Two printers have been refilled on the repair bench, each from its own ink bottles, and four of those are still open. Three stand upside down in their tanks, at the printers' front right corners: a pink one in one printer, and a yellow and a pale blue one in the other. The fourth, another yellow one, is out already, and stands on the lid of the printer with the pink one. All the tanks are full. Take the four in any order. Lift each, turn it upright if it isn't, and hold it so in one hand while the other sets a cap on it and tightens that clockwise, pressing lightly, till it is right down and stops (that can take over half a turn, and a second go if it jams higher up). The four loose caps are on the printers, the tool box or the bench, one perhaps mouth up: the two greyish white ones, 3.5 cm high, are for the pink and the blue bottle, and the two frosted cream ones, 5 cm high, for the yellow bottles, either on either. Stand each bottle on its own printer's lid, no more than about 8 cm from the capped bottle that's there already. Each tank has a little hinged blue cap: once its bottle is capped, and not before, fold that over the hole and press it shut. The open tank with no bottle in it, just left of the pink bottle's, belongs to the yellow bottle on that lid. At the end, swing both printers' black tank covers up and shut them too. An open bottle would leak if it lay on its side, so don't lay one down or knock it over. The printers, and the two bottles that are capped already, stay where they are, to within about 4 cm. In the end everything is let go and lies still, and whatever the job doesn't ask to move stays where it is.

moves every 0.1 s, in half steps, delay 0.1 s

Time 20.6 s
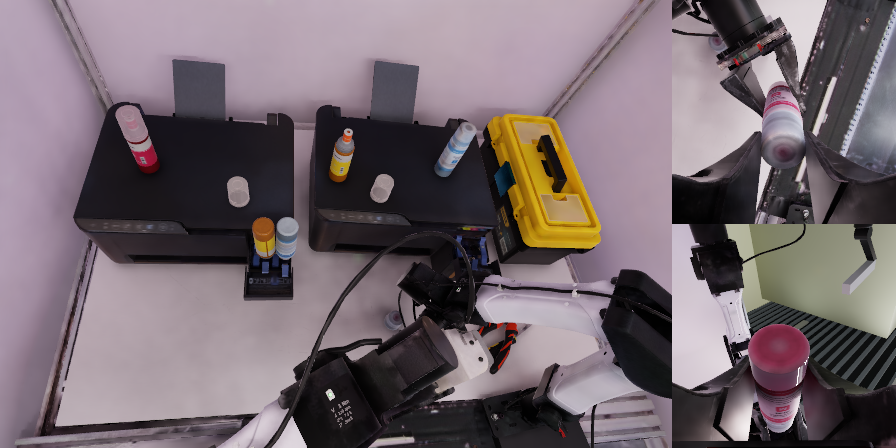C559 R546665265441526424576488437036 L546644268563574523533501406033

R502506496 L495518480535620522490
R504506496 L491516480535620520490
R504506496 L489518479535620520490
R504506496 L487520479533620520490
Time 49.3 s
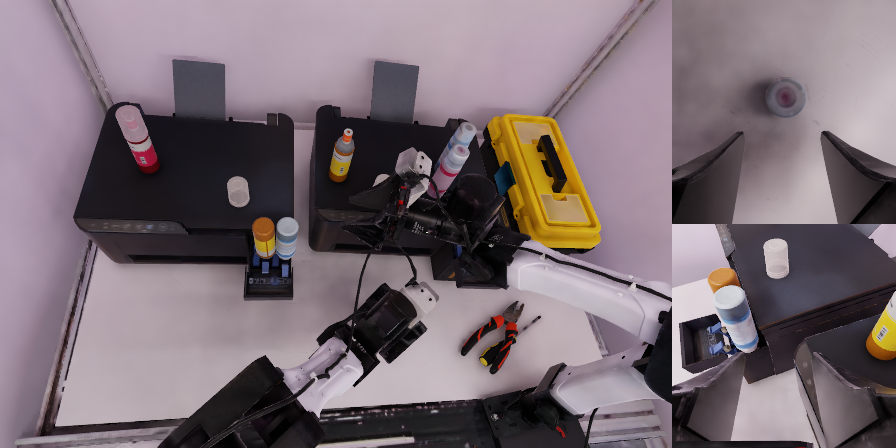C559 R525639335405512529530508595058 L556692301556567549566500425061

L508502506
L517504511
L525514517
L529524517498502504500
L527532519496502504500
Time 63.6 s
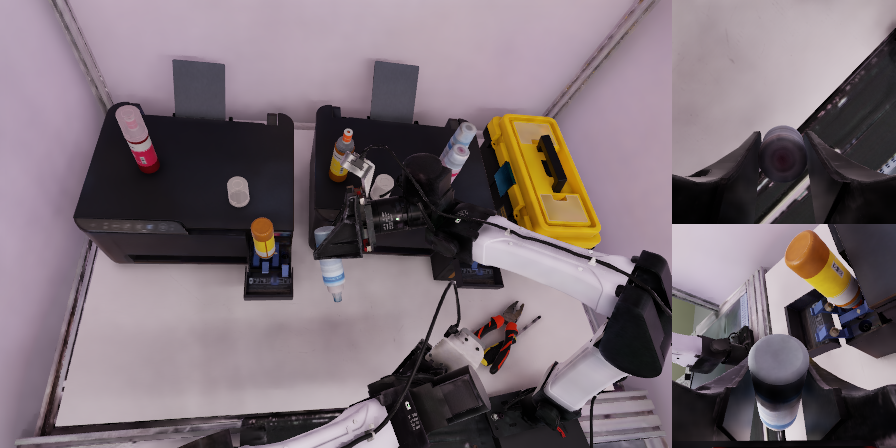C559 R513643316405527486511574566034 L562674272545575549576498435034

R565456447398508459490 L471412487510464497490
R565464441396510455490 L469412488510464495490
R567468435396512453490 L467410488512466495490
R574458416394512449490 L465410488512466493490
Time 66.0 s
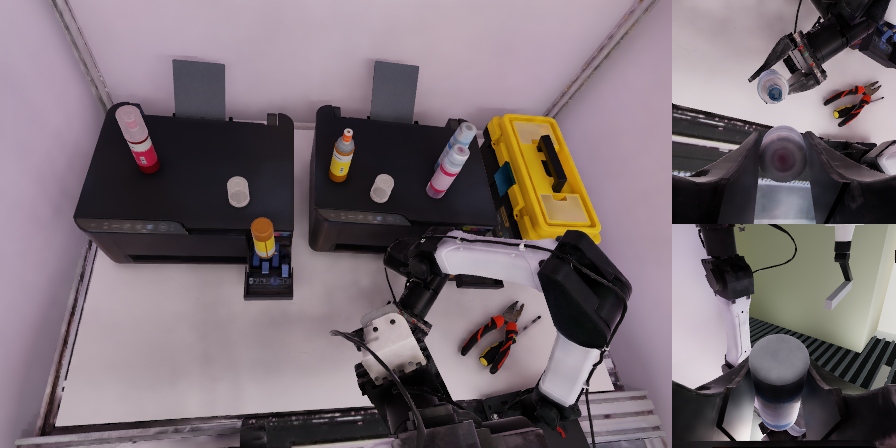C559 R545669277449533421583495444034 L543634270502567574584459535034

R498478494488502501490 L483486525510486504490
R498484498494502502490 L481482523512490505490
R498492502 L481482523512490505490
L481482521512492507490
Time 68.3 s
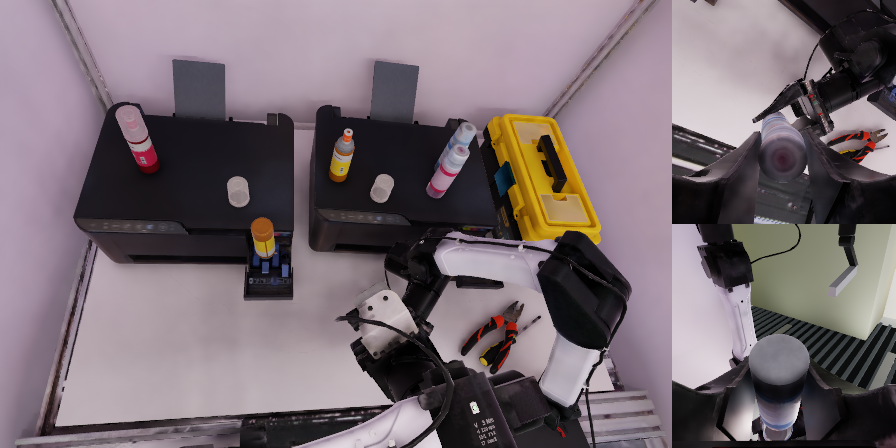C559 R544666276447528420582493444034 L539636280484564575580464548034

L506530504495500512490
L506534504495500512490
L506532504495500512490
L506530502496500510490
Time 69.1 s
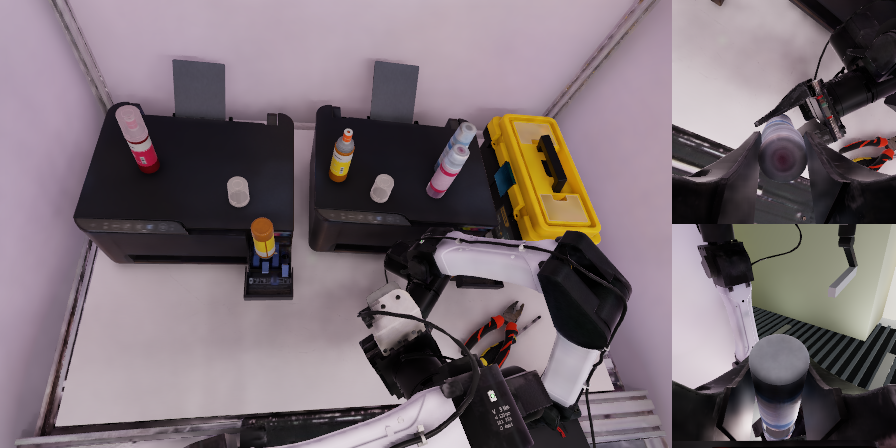C559 R544666277447528420582493444034 L541641282479564574582471549034

L498510500
L498510500
L498510500
L498510500
L498510498
L498508498
L500504498
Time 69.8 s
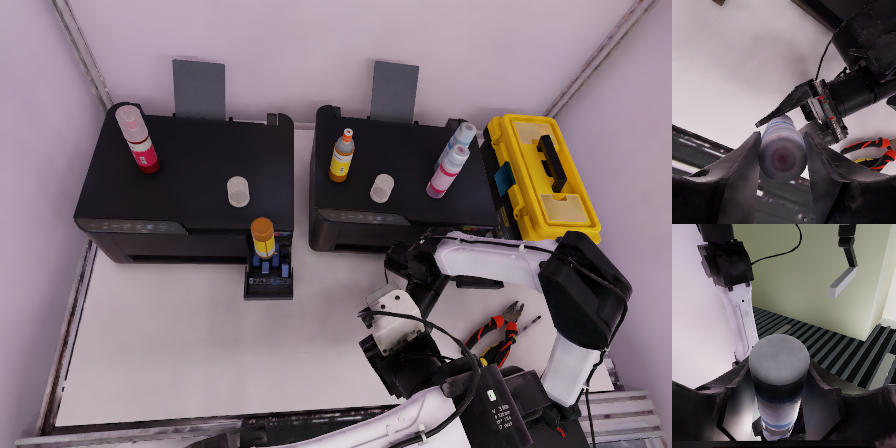C559 R544666277447528420582493444034 L541642282478564573582471550034

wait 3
L504510502
L510518504500502496490
L512526507
L514526509500504494490
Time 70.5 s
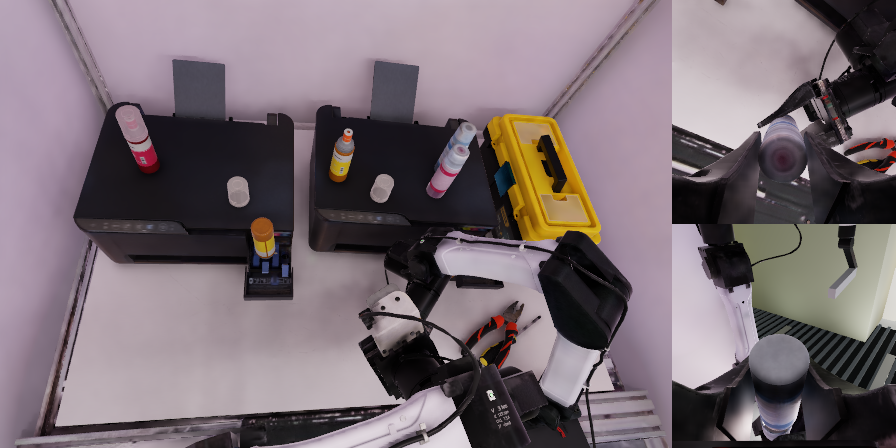C559 R544666277448529420582493444034 L541644282478564573582472550034

R500494496 L516518509504512494490
R498494496 L520508509506518494490
R498490494496500506490 L523504511510532499490
R498490494496500506490 L529502513512542503490
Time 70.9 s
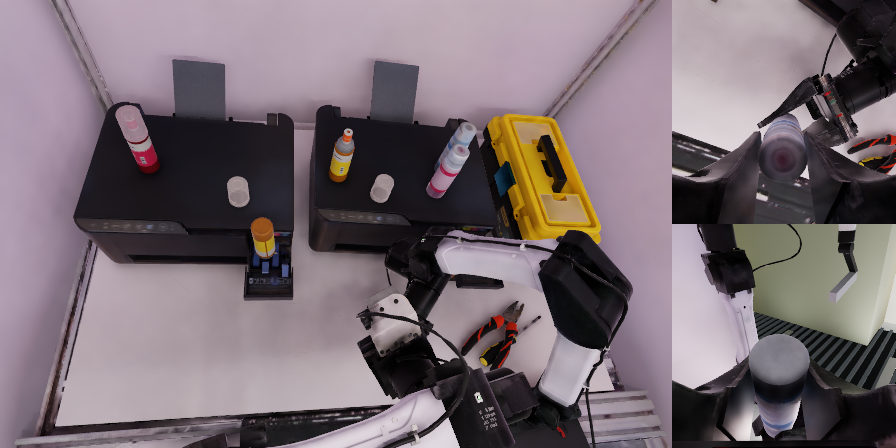C559 R545667277448531420582492443034 L541646282482564575585472545034

R498490496496500506490 L535498514516556505490
R498490494496500506490 L539496514518568509490
R498490494496500506490 L541494512523580513490
R496490494494500506490 L544490510525590515490
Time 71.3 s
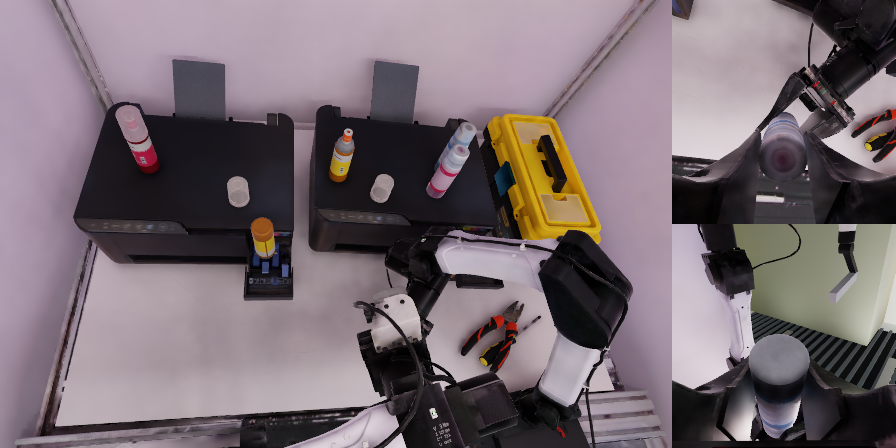C559 R545667277448531420582492443034 L542646283500558581594472521034

R498490494496500504490 L542492506527598519490
R498490494 L540494504527606523490
R498492494 L536498498529612527490
R498492494 L534502492531616530490
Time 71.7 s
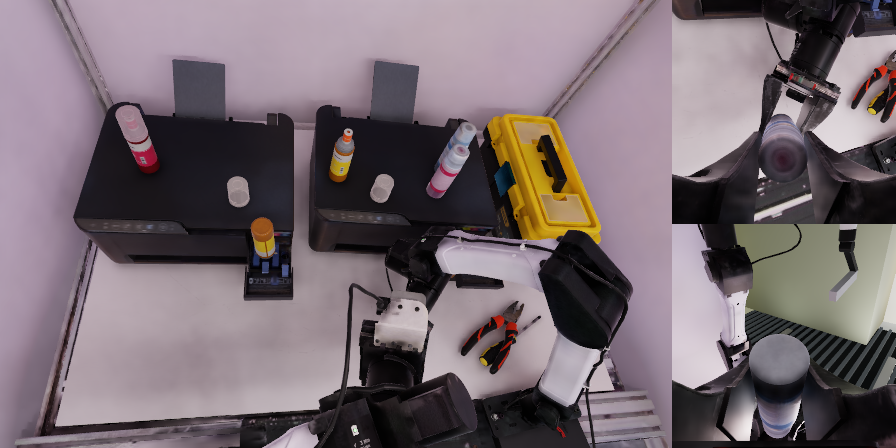C559 R544667278447530420582493443034 L544645283531550581595478477034

R498494494 L531508484530618532490
R500496494 L527514477530620532490
R500498494 L523512473530622532490
R500498494 L520512467533624530490
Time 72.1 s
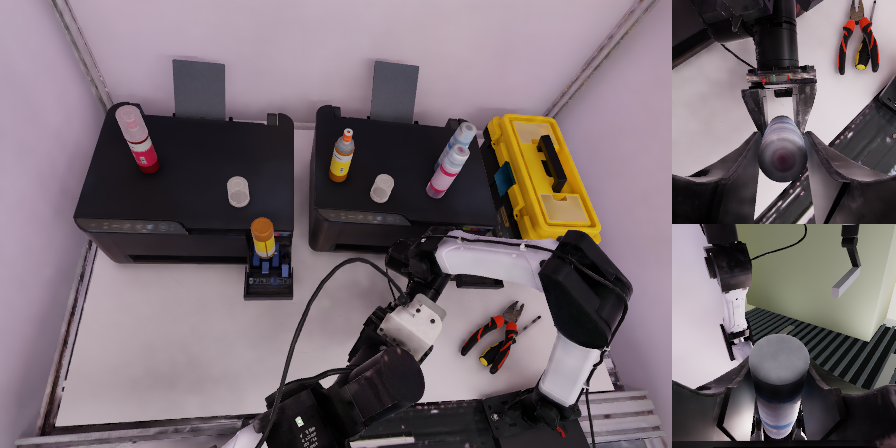C559 R544666278447528420581492443033 L546644282562546564574493433034

R502500494 L514516463531624530490
R502502494 L508518458531622528490
R502502494 L502518456529622527490
R504508494504496498490 L500500500500500500490
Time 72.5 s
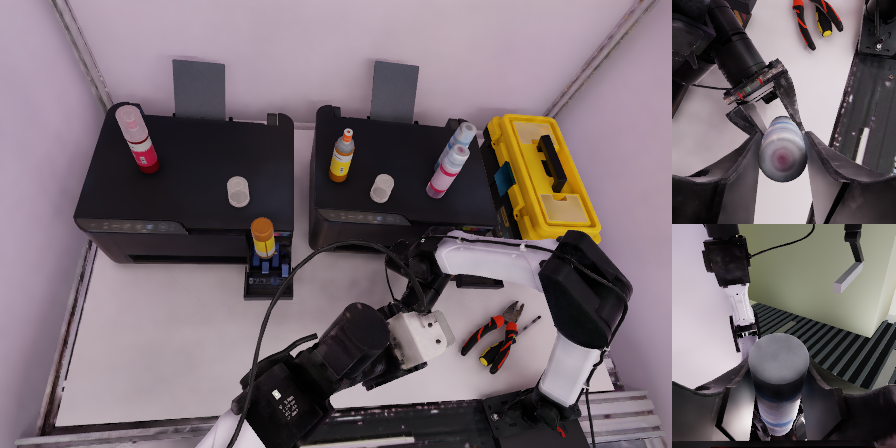C559 R544665278445526420581492442035 L546643280582547534534508406034

R506510492504494498490 L500500500500500500490
R504508494504496498490 L494502504496482496490
R502504500 L494500508498494500490
R502506506 L495502512
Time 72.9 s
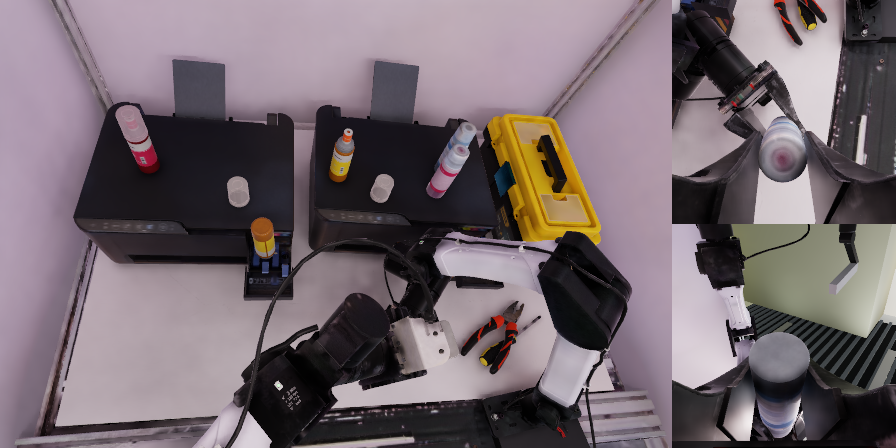C559 R544665276447527419582492444033 L547644279583548528527510404034

R502506506 L495502512
R502506504 L493496512
R502506504 L491490512
R502506504 L491484512
R502506504 L490480509
R502506504 L490480509
R502506504 L490480509
R502508504 L492484510
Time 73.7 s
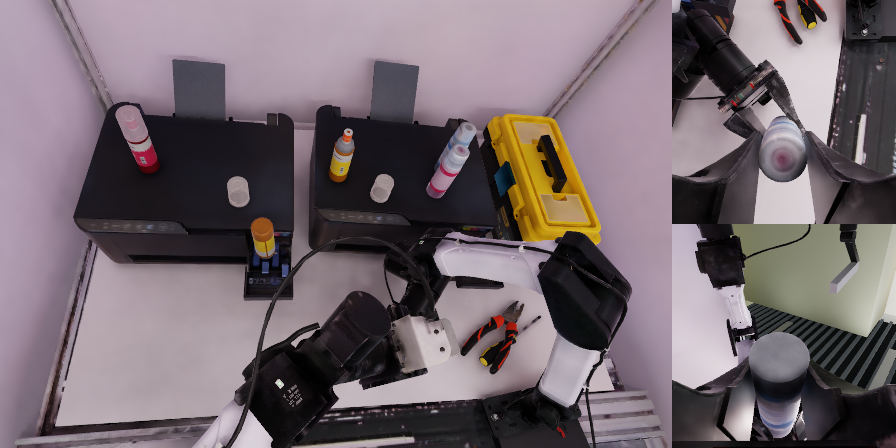C559 R544665276447526419582492444033 L547643279583549528527509404034

R502508502 L492488510
R502506500 L494488506506518502490
R502506500 L494488504512540507490
R504506500 L494488498517562511490
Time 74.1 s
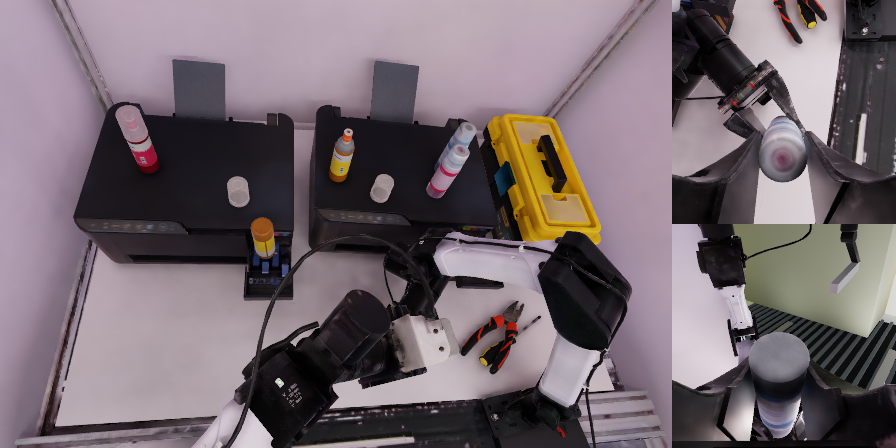C559 R544665277446526420582492443033 L547644279583549526525509404034

R504506496 L495490490521576515490
R507508488504492498490 L500500500500500500490
R507510482506490496490 L500500500500500500490
R507512480506490496490 L500500502498490496490
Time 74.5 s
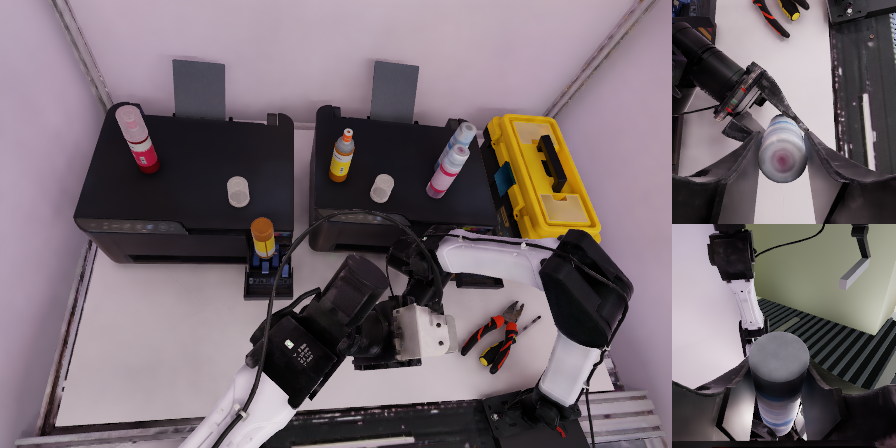C559 R543665279444525421580492440034 L547644281584552513507513401034

R505506484502492498490 L498492506
R505504486502494498490 L498492508
R505504486502494498490 L496486506
R505504488502494498490 L492480504
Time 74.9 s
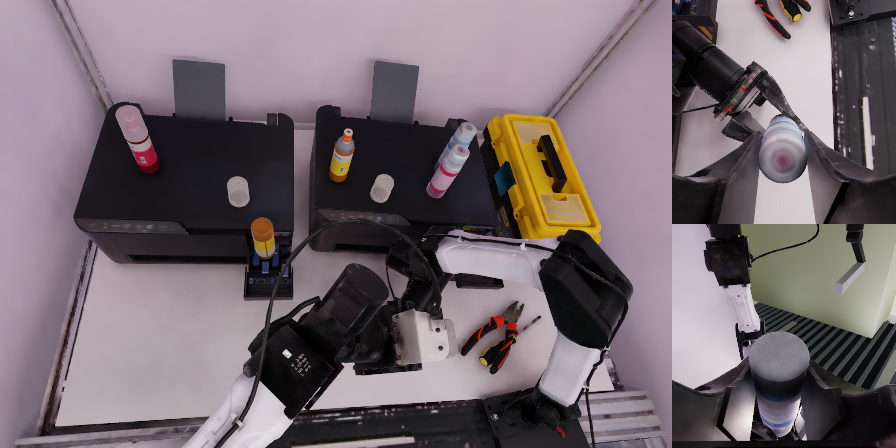C559 R544665278445527421581492441034 L547644280584552514509513401034

R505504488502494498490 L492476504
R504504490502494500490 L492474506
R502506492 L494476506
R502506496504496500490 L494478508
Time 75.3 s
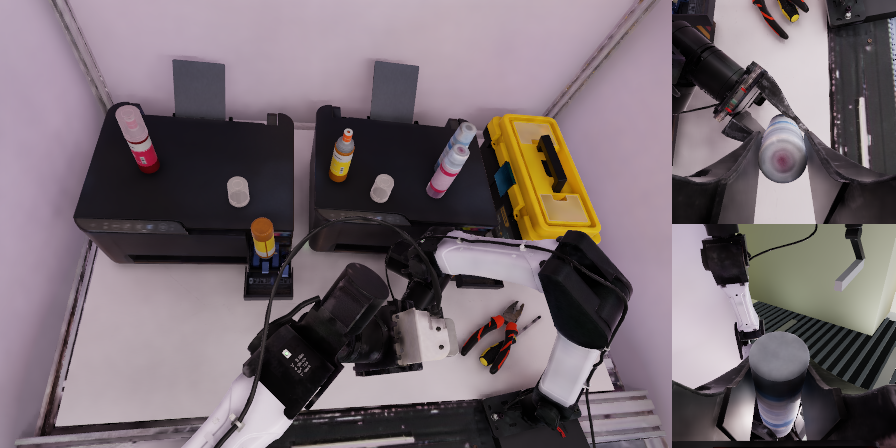C559 R544664277445525420581491442034 L547643280584552513509511401034

R502508496506496500490 L494480508
R504510498506496500490 L494480510
R504508498506496500490 L494480510
R504510498506496500490 L494480510
R504510498506496500490 L494480510
R504510498506496500490 L494480510
R504510498506496500529 L494480510
R504510498506496500529 L494480510
R504510498506496500528 L494480510
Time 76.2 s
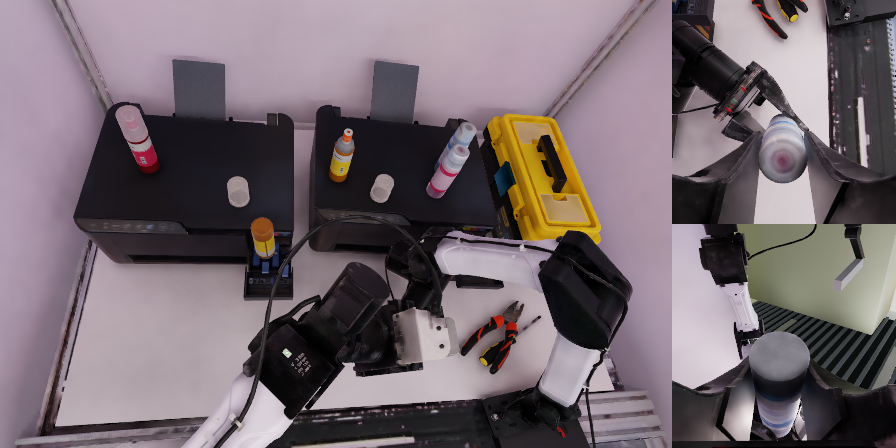C559 R544665277447527420582493443046 L546644280584553514510510401034

R498502506 L504472506506500494490
R496498510494506496500 L506470506506502492490
R496498510494506496500 L506472506508502492490
R496498508494506496500 L506474506508500492490
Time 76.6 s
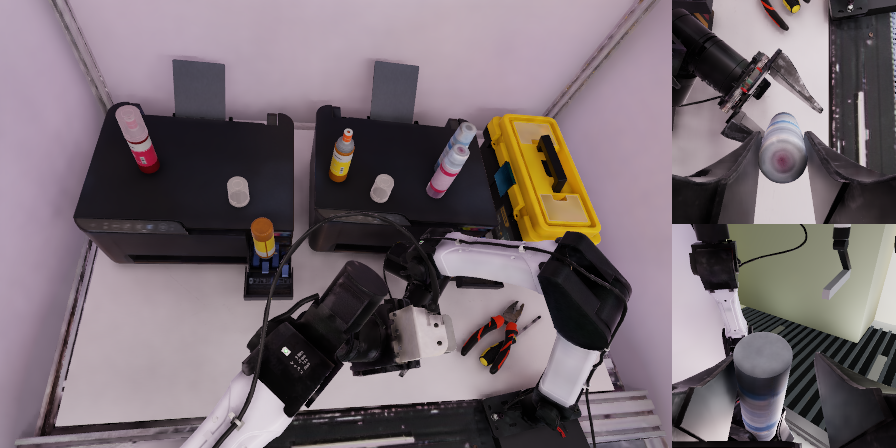C559 R545666276449528419584496445062 L545644280583555514511509401034

R496500508494504496500 L500470502506500496490
R496500506496504496500 L496462496504502498490
R498500506496504496500 L486448491500500498490
R498500504 L479448483494498502490
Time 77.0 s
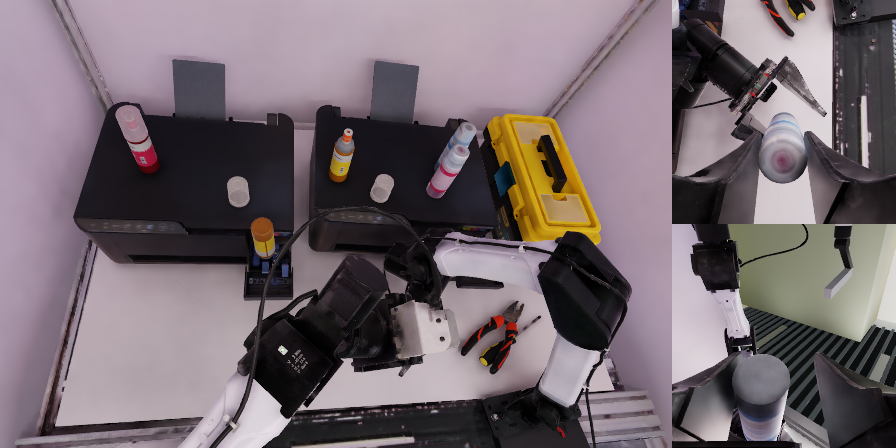C559 R545666276449528419583494445062 L545639281583553517512511401034

R498500504 L463446484488490503490
L453442488486480503490
L431438515486462501490
R500500502502500504500 L416442530482448499490
